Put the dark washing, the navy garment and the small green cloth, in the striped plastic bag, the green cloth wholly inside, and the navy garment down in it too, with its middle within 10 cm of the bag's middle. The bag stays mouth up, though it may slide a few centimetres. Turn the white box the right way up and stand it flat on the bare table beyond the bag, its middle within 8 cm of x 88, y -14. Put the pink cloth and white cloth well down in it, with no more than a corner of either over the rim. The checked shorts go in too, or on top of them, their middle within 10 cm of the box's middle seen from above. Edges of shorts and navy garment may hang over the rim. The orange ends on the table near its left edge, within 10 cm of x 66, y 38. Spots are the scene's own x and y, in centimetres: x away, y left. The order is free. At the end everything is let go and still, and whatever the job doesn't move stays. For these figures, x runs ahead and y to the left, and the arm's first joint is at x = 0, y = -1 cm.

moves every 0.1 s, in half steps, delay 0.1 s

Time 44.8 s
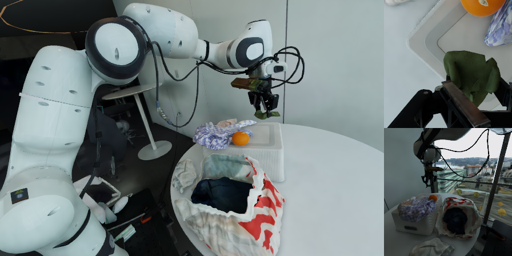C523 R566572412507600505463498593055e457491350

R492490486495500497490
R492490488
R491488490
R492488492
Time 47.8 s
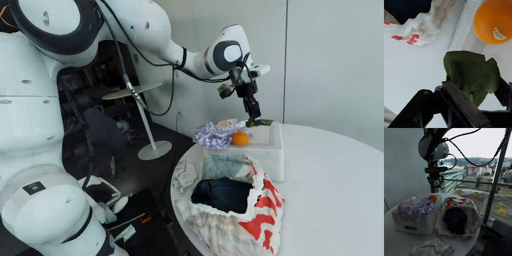C523 R550571394517598489517508598055e439474340

R343496385503584489490
R345496386503584489490
R348496388503586489490
R350508383501586489490
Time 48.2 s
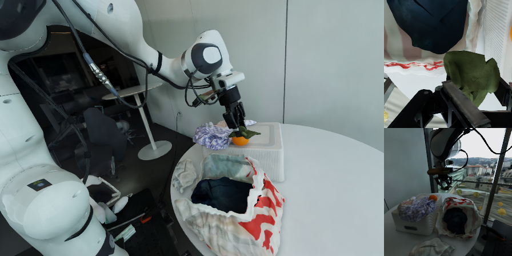C523 R531571378518596480558506582055e427467325

R353518378499584490490
R378550384499572490490
R401578388500560492490
R439600405501540496490
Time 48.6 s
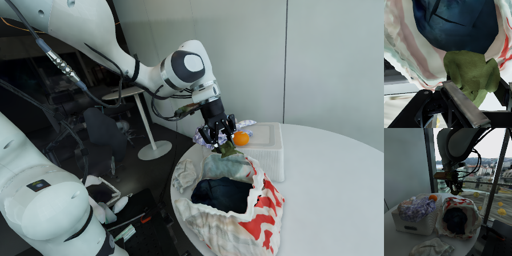C523 R513576362514595473585502552054e419464312

R468614426501524498490
R491620442502512499490
R505626451502506499490
R515628455
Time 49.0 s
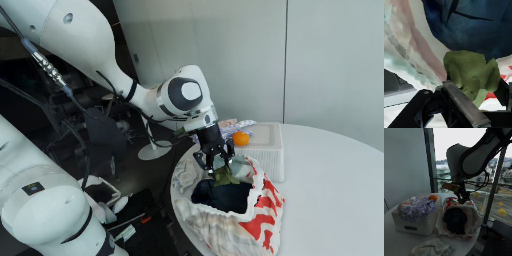C523 R508593352512595472591500541054e419464311

R519630454
R520614457
R519600462
R518586466
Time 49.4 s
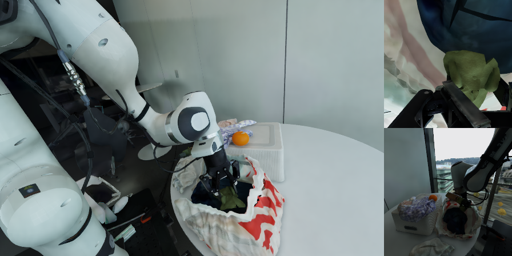C523 R509611346512595473592500540054e428466321

R517578471
R517564473
R518554474
R516534481498502499460
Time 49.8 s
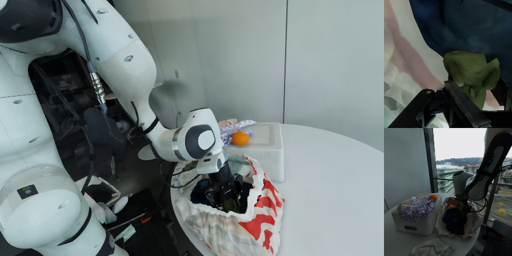C523 R510622343512595473592500540050e436470329

R515520486498502499460
R511510487498502501540
R509506487498502501540
R507504488498502501540
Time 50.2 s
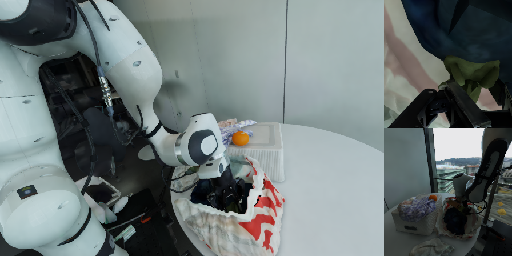C523 R511625343512595472592500540052e439471331

R508504490498502501532
R510502491500502500522
R509498495500502500513
R506498498
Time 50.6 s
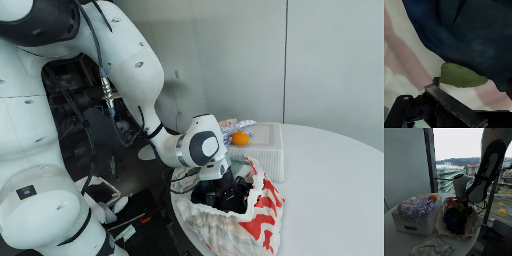C523 R512626341512595471592501539087e439472332

hold
hold
R497500503
R497500503
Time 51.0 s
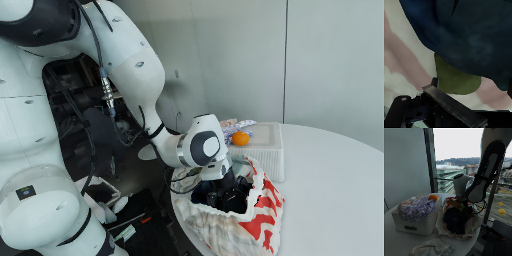C523 R512625341512595471592500539088e440472332

R497500503
R497500503
hold
hold
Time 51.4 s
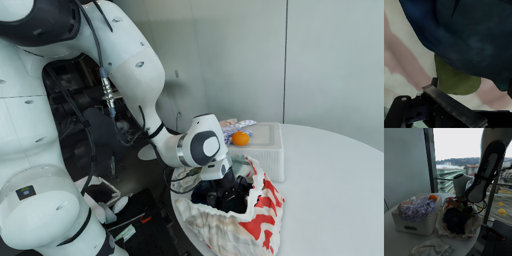C523 R512626341512595472592500539088e440472332

hold
hold
hold
hold
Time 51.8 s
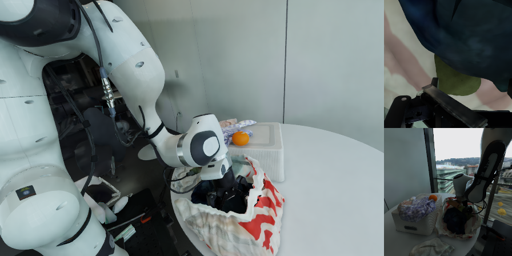C523 R512626341512595472592500539088e440472332

R498480501
R497462503
R494434508
R491408513
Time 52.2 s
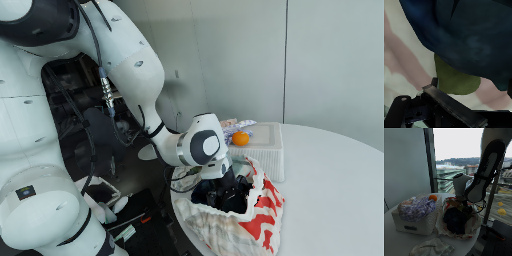C523 R512624341511595471592501539088e439471331

R489408513
R487418512
R485446506
R482470503
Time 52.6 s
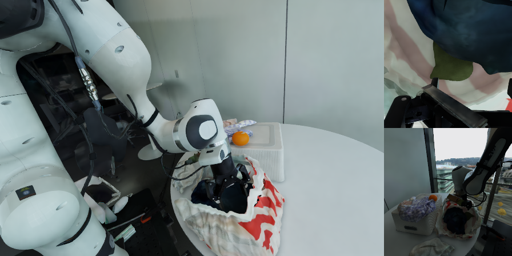C523 R513613343512595471592500539088e432468324

R482488501
R482494501
R484496500
R484496502
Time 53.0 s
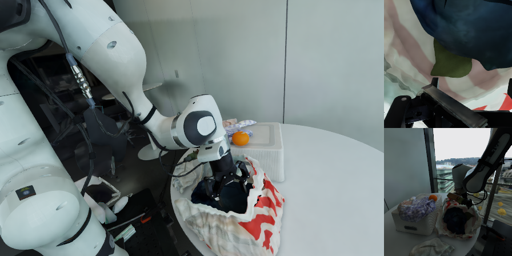C523 R513611343512595472592500539088e430467322

R486494502
R490494501
R496494499
R499496498
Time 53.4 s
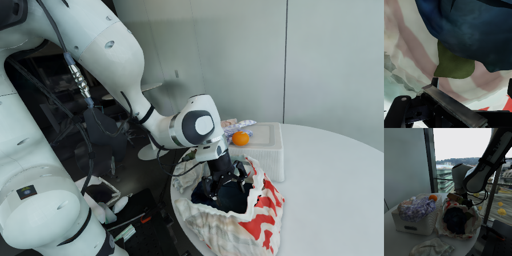C523 R511611344511595471592501540088e429467321

hold
hold
hold
hold
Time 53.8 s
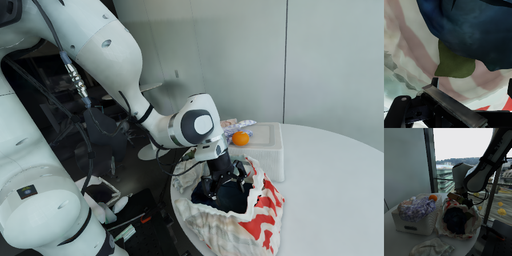C523 R511610343511595472592501539088e429466321

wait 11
R500480506
R495458514
R489408528
R484364540
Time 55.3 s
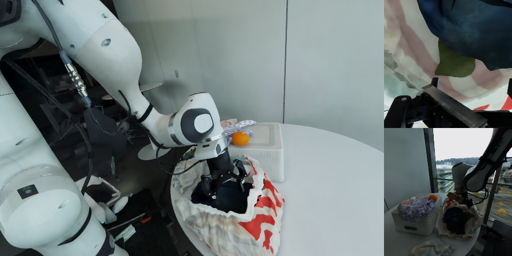C523 R511609344511595471592501539088e427466319

R477328552
R471310553
R475308561506496498500
R480314565506494500500
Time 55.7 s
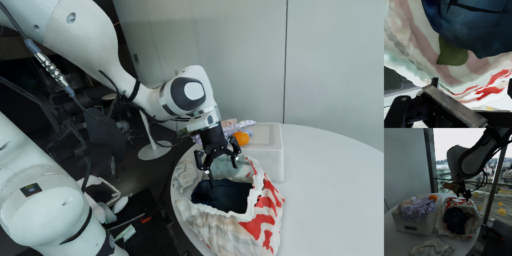C523 R509587351511595470593501538088e418464310

R508342591509494504500
R535372613514492507500
R568424635518492512500
R591466645518492514500
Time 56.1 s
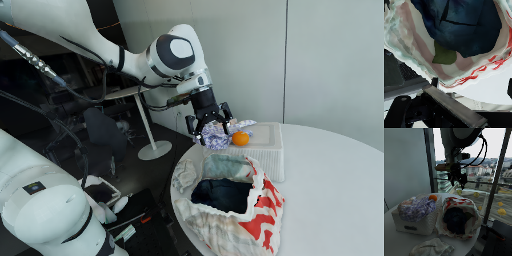C523 R509563365511597478592498540088e413464306

R612502652516492514500
R625524655516490514500
R632536659518490512500
R636542660520490511500
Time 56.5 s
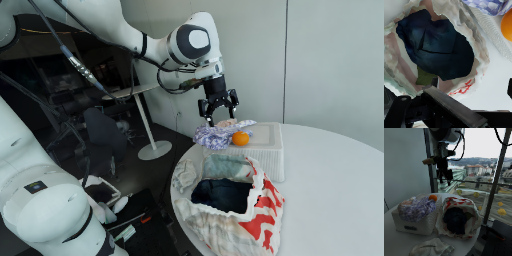C523 R520561387504599490591500542088e424466321

R618570632517492508500
R602598601512492505500
R574598559507494502500
R553584529
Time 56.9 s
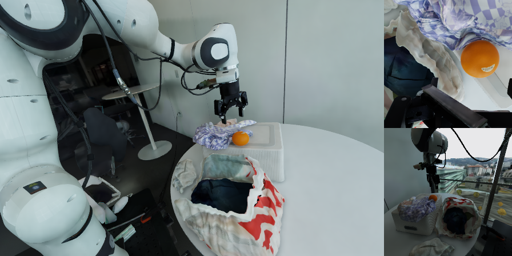C523 R532571405499600498589502545088e436473339

R537548513
R524518506
R520498505505498497500
R518494504505498497500
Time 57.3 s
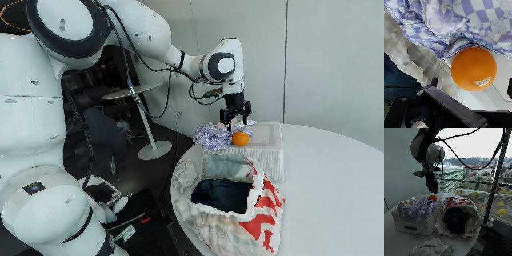C523 R536580408498600498589503546088e441477345

R515496502
R513498501
R511498501
R506498500
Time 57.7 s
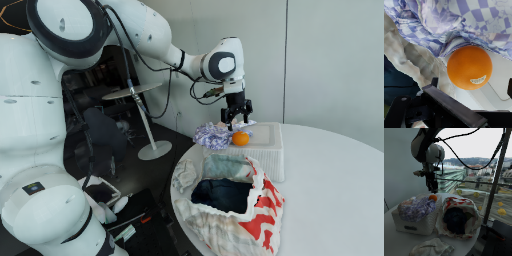C523 R537580408500600499589501546088e441477345

hold
hold
hold
hold
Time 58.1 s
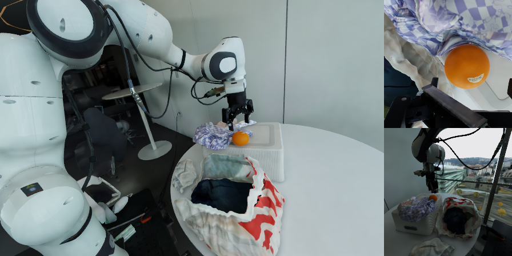C523 R538579408500600500589500547088e442477344

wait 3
R500506500
R502512501
R502516501
R505522503
R504528501
R504532501
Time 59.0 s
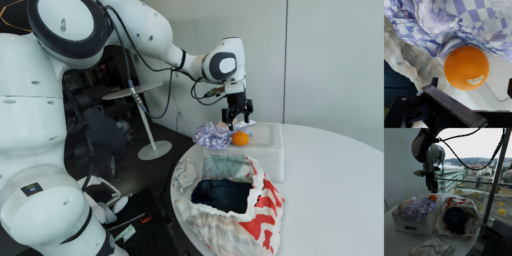C523 R538580408500600500589500546088e442477345

R504534501
R502534499
R502532499
R502532499
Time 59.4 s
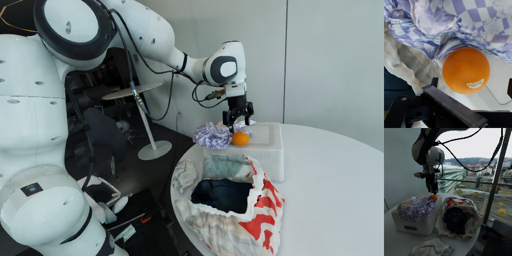C523 R539583409500600500589500546088e443478346

R499532498
R499532498
R499532498
R499532498
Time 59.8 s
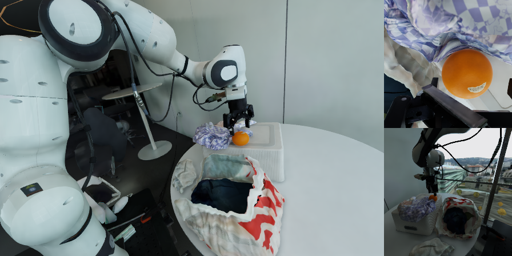C523 R539586409500600500589500546088e443479347

R499532498
R499532498
R499532498
R499532498
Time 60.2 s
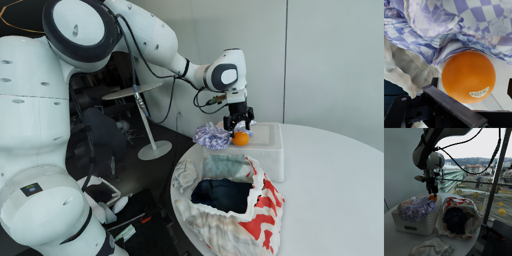C523 R539589409500600500589500546088e444480347

R499532498
R499532498
R499532498
R499532498
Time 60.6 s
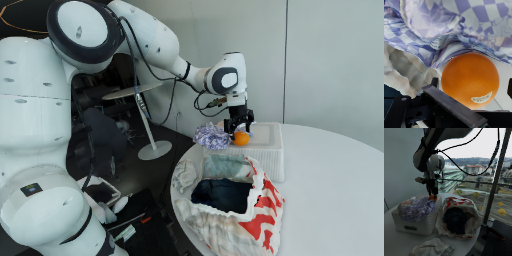C523 R539592409500600500589500546088e445481348

R499532498
R499528498
R499522498
R500516500
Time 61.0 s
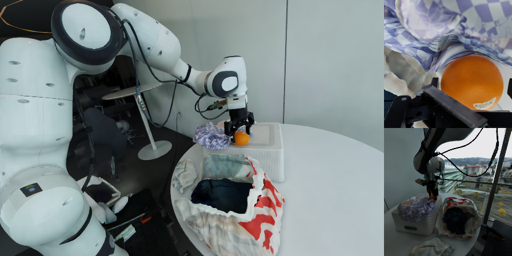C523 R539595409500600500589500546088e445481349

R500512500
R499510498
R499510498
R499508498
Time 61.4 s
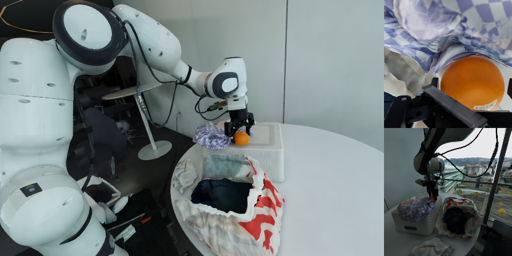C523 R539596409500600500589500546088e446482349

R500506500
hold
hold
hold
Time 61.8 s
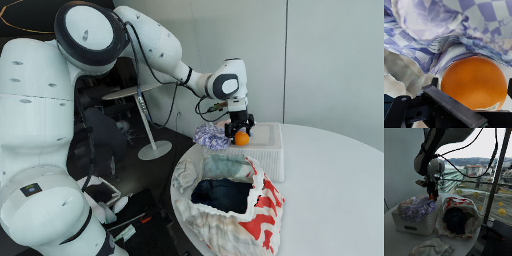C523 R539597409500600500589500547088e446482349

R500498500500500500460
R500498500500500500460
R500498500500500500460
R500498500500500500460
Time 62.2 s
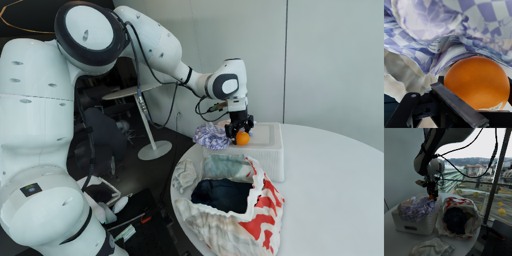C523 R539597409500600500589500547074e446482349

R500498500500500500460
R500498500500500500460
R500498500500500500460
hold
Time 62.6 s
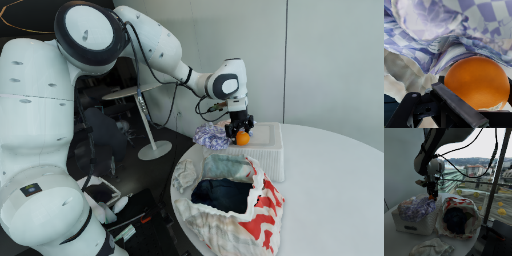C523 R539597409500600500589500547074e446482349

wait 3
R500480500
R500462500
R497424503
R492390502
R486374508
R480370512
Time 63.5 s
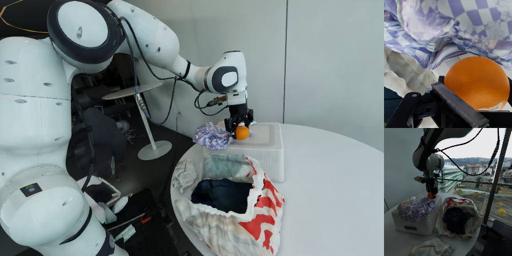C523 R539588411500600502588499547074e444480347

R480400512494502502490
R482430509492502500490
R488466501490502501490
R492488494487504499490
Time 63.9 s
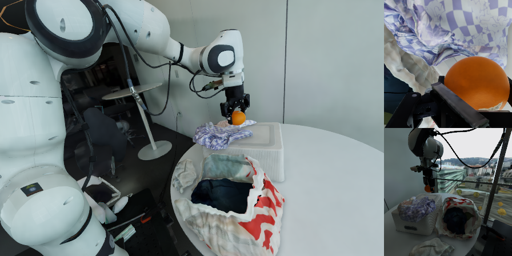C523 R537573414499600505588498548074e441477344

R497496488487504499490
R499498488489504499490
R499498490489504499490
R499498490489504499490
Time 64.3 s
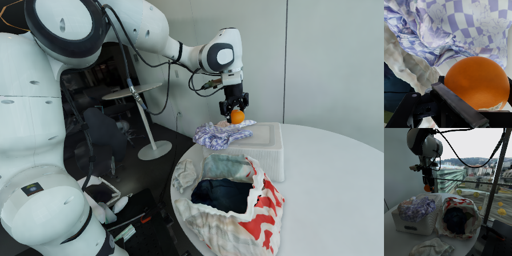C523 R537572414499600504588499548074e441477344

R500498492491504498490
R501498496496502499490
R503500497
R505502497
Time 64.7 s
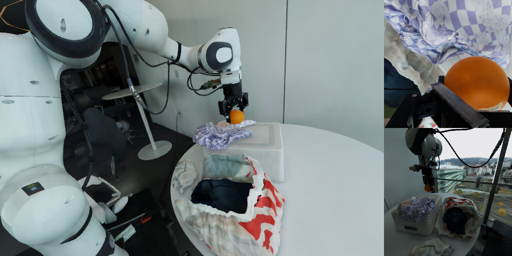C523 R536571413499600500588500547074e441477345

R505502497
hold
hold
hold
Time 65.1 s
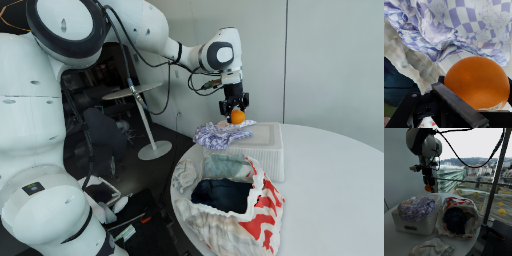C523 R537572413500600500589501546074e441477345

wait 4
R489500522500496500490
R480500543501494498490
R463500585503488497490
R449502619503484495490
R439502649504480493490
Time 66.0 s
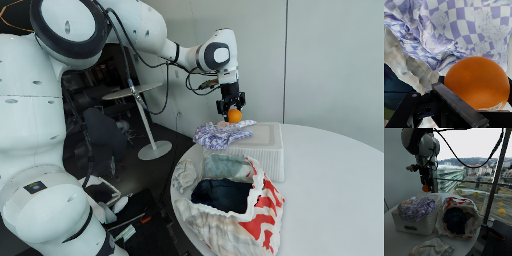C523 R533571419500600500587500550074e440478347

R436504662506480492490
R438506668506480490490
R443506666506480490490
R448506667506480490490
